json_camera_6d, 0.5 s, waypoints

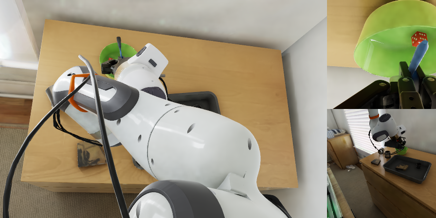R -118 -137 855, -27 -38 88, -96 8 -26, 7. Camera 850, 23 -30 -93
{"arm": {"position": [-0.118, -0.137, 0.855], "rotation": [-0.025, 0.921, 0.388, -0.962, 0.082, -0.259], "gripper": 0.007}}

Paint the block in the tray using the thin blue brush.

{"arm": {"position": [-0.124, -0.137, 0.869], "rotation": [-0.039, 0.904, 0.427, -0.961, 0.083, -0.263], "gripper": 0.000}}
